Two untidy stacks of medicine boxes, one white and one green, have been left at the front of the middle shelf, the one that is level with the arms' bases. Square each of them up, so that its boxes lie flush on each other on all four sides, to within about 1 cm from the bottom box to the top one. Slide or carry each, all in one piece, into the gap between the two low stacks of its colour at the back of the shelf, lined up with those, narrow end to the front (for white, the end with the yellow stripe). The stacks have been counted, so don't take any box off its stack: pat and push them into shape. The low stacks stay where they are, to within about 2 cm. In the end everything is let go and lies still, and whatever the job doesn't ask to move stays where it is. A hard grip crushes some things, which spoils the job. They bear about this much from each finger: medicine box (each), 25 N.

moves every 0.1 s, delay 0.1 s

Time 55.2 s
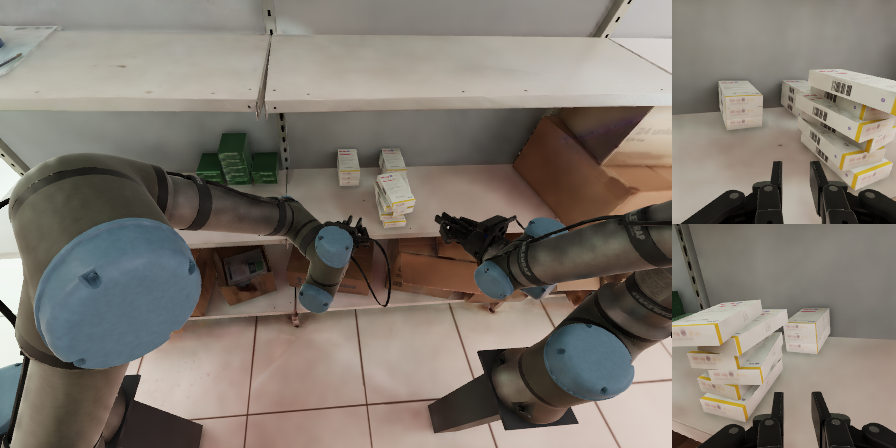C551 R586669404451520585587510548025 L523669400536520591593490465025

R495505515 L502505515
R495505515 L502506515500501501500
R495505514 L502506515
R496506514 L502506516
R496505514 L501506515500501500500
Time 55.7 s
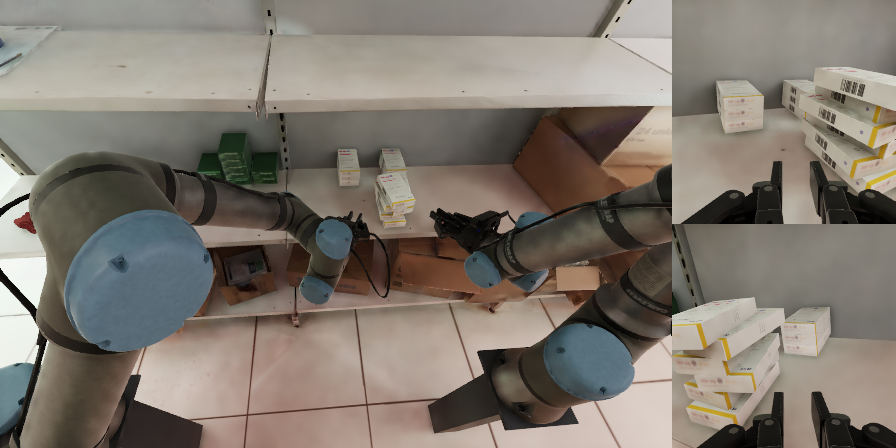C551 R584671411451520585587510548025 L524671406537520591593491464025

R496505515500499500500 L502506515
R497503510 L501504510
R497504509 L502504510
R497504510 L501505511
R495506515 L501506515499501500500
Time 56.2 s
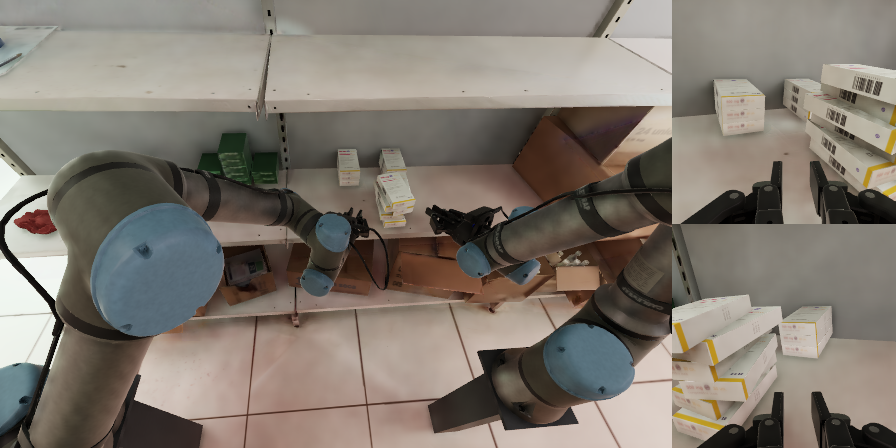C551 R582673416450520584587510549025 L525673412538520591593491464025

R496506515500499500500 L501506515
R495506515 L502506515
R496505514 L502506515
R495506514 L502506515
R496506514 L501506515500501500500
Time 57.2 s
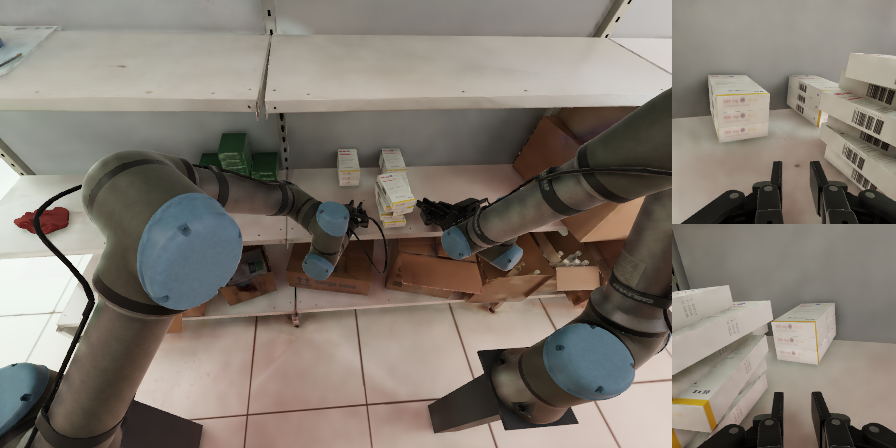C551 R578677428449520584586510550025 L526677424539520590592490462025

R496506515500499500500 L502506516
R496506515 L502506516
R496506514 L502506515
R496506514 L501506515500501500500
R498504509 L501504509
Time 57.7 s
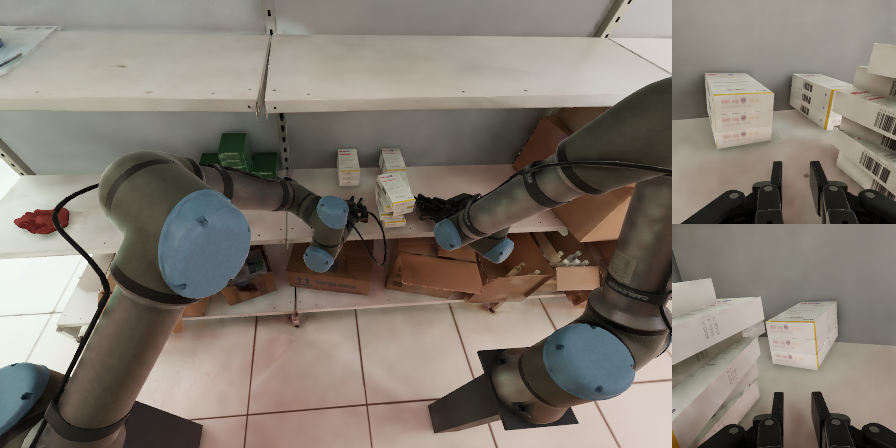C551 R576680435448520583585510551025 L527679431540520589592490461025

R496505508 L503505509
R494506508 L505507509
R492507510 L507508512
R489504505 L503505507
R487502501 L501502503
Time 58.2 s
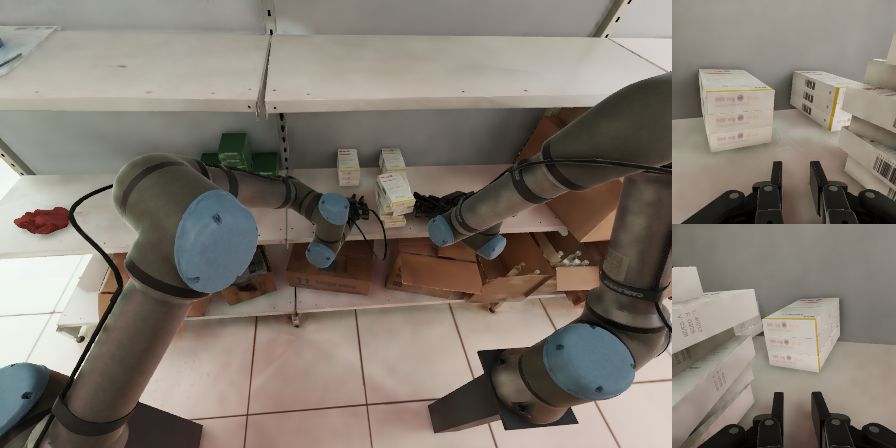C551 R573682439448520583585510551025 L529681435541520589591490461025

R484501499 L499501500
R484500499
R483500499 L499501500
R489500499
R489500499
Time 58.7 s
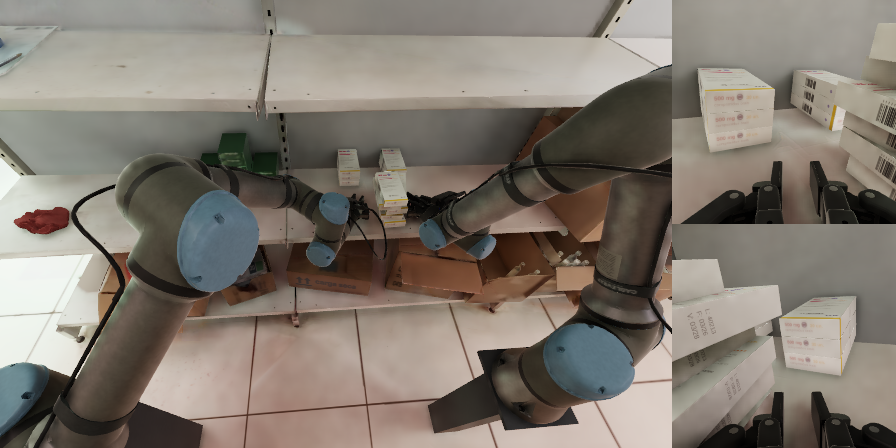C551 R566682438448520583585510551025 L528682435541520589591490461025

R488501499 L499500500
R483501498
R484501498 L499500500
R484501498 L499499500
R489501499
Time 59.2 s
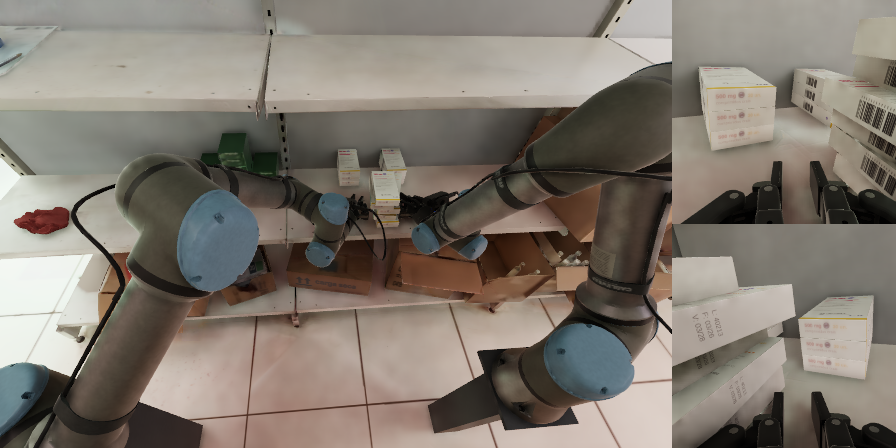C551 R559682438448520583585510551025 L528682435541520589591490461025

R492501499 L502499500
R493500499 L506499500
R494500499 L507499500
R496500500 L505503500
L502503500
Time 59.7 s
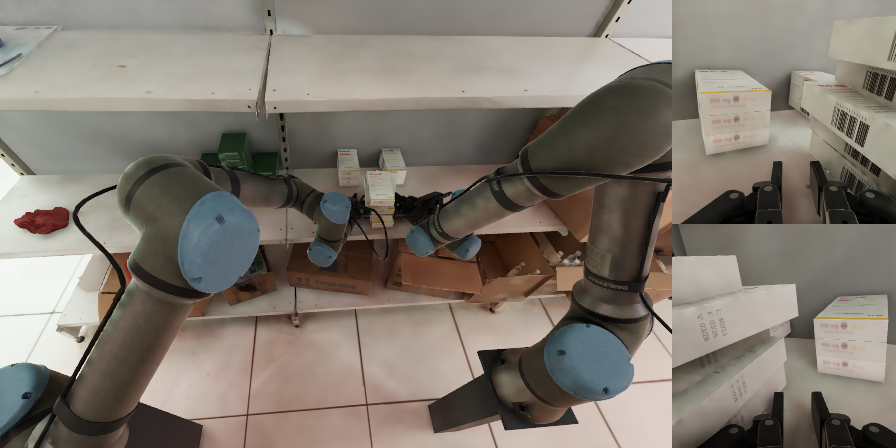C551 R556682438448520583585510551025 L530681435541520589591490461025

L501503500
R506501500 L495502499
R512501500 L489502498
R517500501 L485501498
R517499501 L485498499
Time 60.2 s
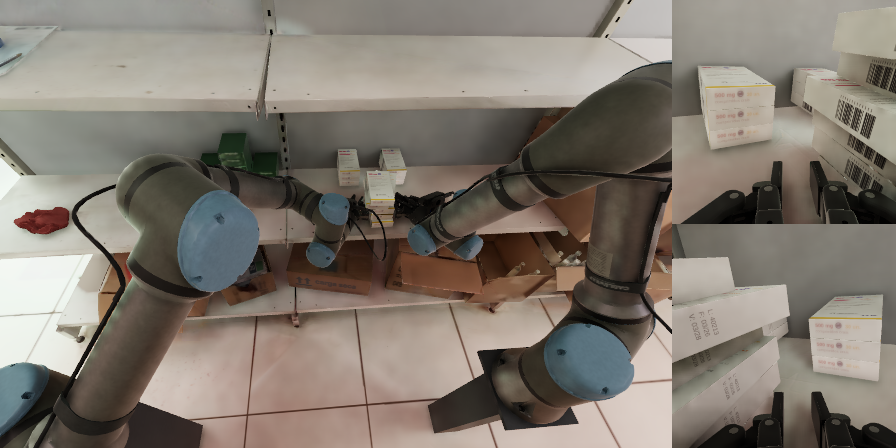C551 R559682438448520583585510551025 L527682435541520589591490461025

R517498501 L486498500
R517499501 L485498499
R517498501 L486497499
R515498501 L487497499
R509488503504499500500 L493487503505500500500
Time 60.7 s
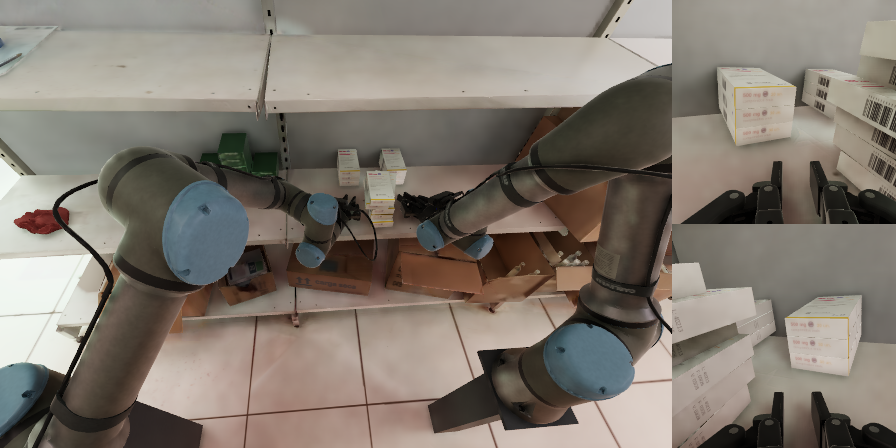C551 R566682438448520583585510551025 L521682434541520589591490461025

R504478505509499501500 L497478505509500501500
R501470507512499501500 L499470507512500501500
R501471506513500501500 L499470507512500501500
R494481504508500500500 L504480505508500500500
R489491501504500500500 L509491503504500500500
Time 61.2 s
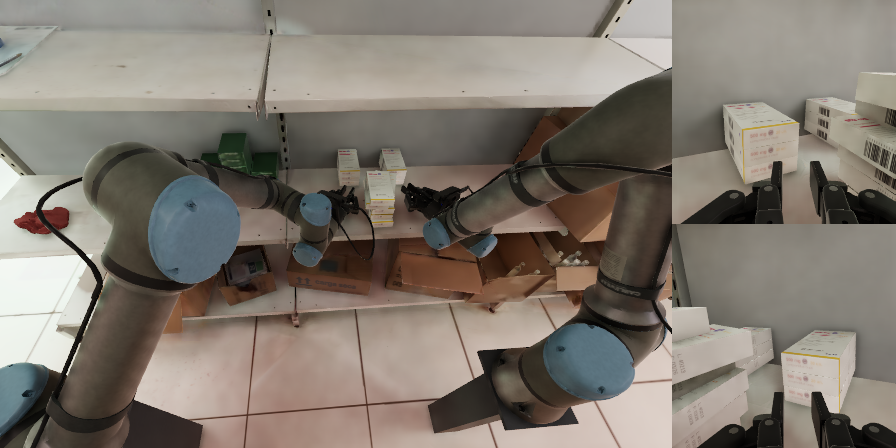C551 R567672441447506585585503553025 L520671437541507591591497459025

R484497499 L514498502
R484497499 L514501501
R483497499 L515501501
R483498499 L514501501
R488498499 L511501501
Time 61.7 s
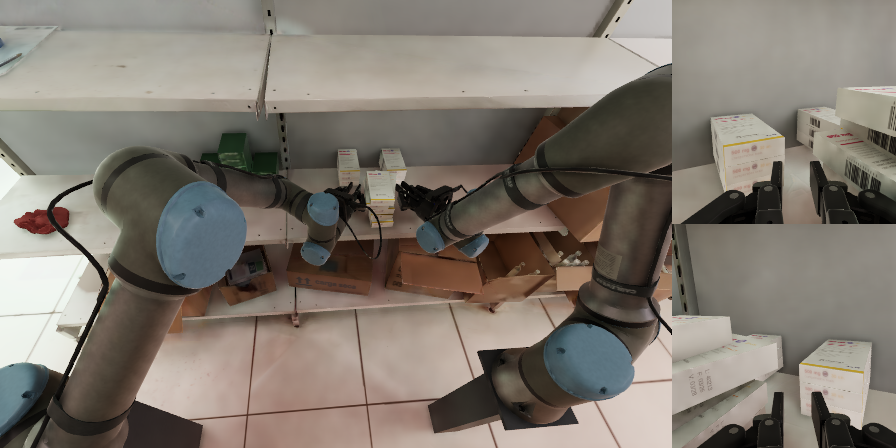C551 R559671440447506585585503553025 L526670438541506591591497459025

R491498499 L508502500
R493499499 L507502500
R493499500 L507502500
R495499500 L505501500
L502502500
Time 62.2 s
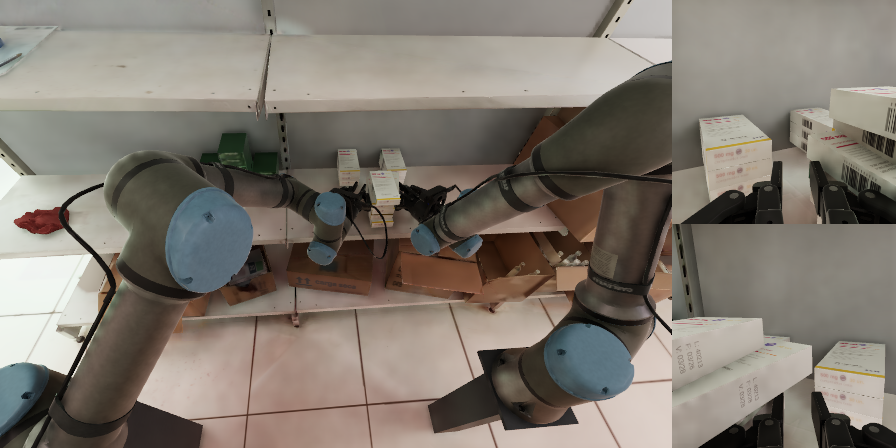C551 R556671440447506585585503553025 L530670438541506591591497459025

L501502500
R507500500 L498502500
R513500501 L496501500
R518499501 L494501499
R517498501 L494498500
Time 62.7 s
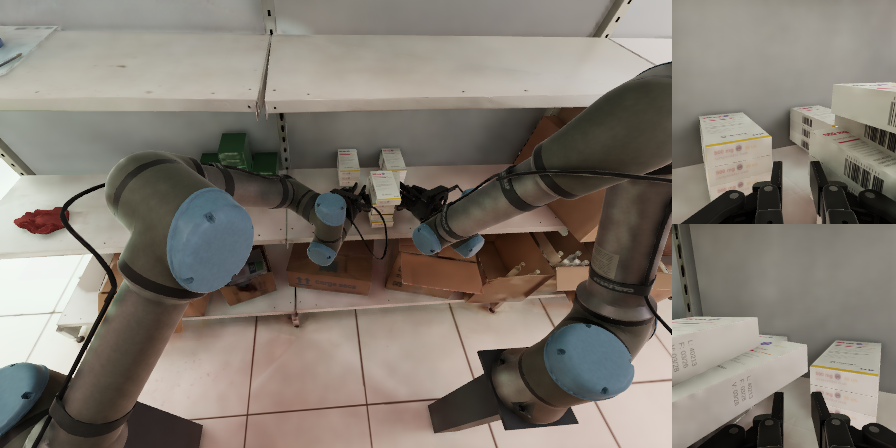C551 R559671440447506584585503553025 L529671438541507591591497459025

R517497501 L494497500
R517498501 L494497500
R517498501 L494497500
R517499501 L494497500
R511487495502501500500 L497487494502500500500
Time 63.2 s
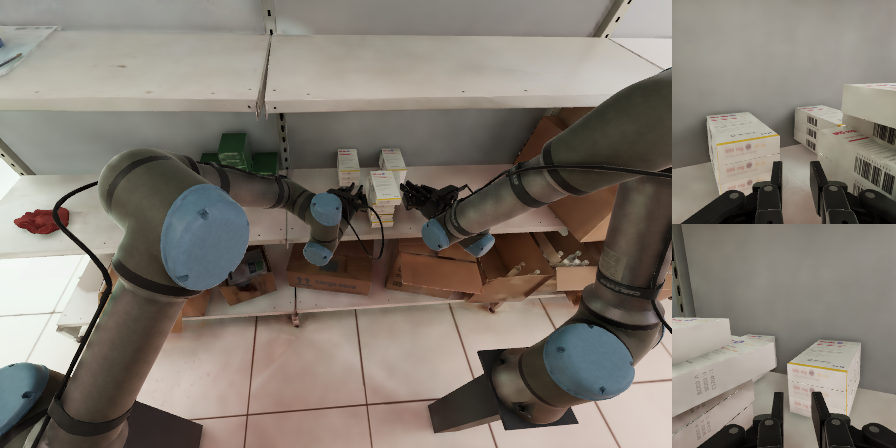C551 R566671441447506584585503553025 L526671438541507591591497459025

R506477488504501501500 L500476487504500500500
R501469482506500501500 L502468482506500501500
R502469482506500501500 L501468482506500501500
R495479488504500500500 L502480489504500500500
R489490494 L503490496
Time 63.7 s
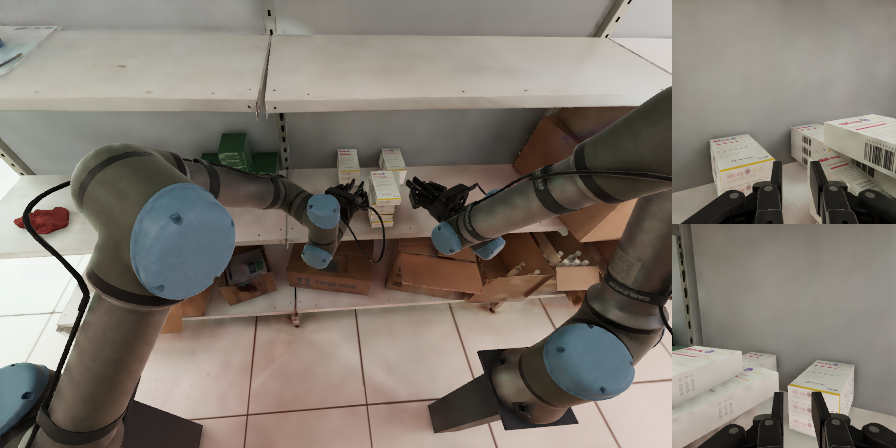C551 R568660435448500585585500552025 L526660431541500591591500459025

R483499499 L504498500
R483499499 L504499500
R483499499 L503500500
R484499499 L503500501
R486499499 L503501500
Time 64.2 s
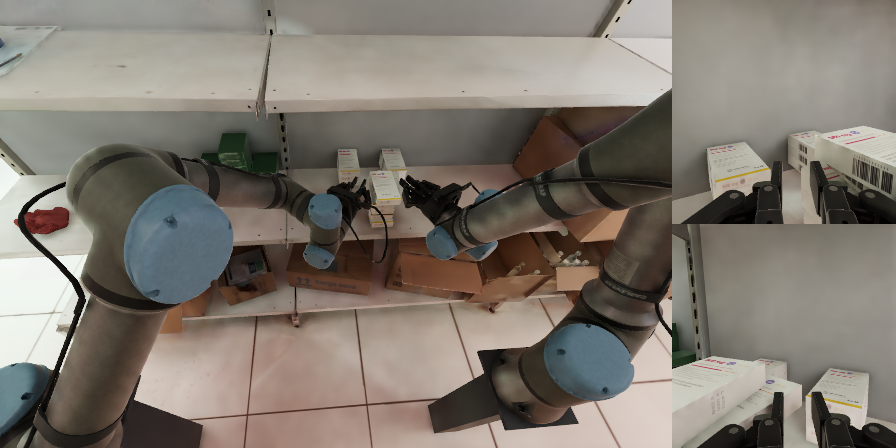C551 R560659434447500585585500553025 L528658431541500591591500459025

R489500499 L505501500
R491500499 L507501500
R494500499 L507501501
R496500500 L505501500
L502501500
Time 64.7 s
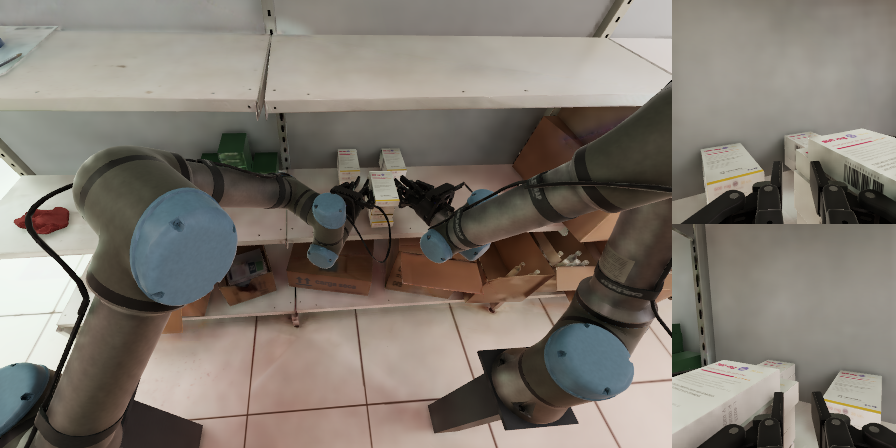C551 R556659434447500585585500553025 L530658431541500591591500459025

hold
R505500497 L495501497
R510500494 L491501493
R511500493 L489500492
R507500491499500500500 L492498490499500500500
R504502488 L494499488
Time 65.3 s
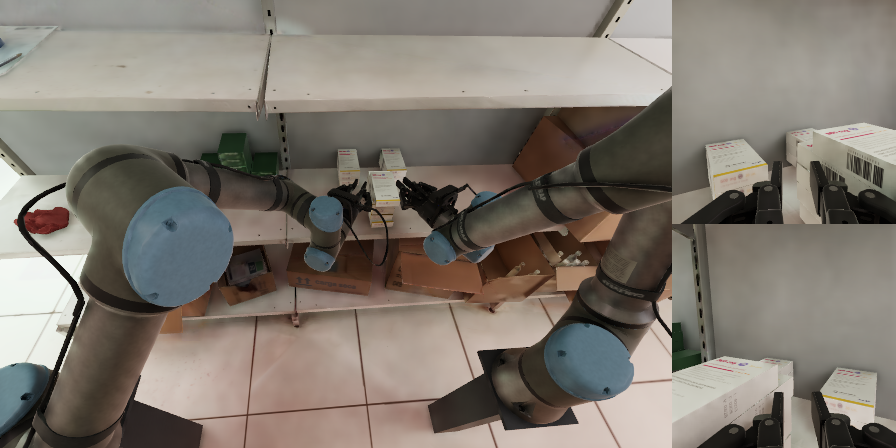C551 R559660432447500585585500553025 L527659429541500591591500459025

R503503485497500500500 L494500485497500500500
R502503485 L494500484
R501502486497500500500 L493500484497500500500
R502503485 L494501484
R502503486497500500500 L494500485497500499500
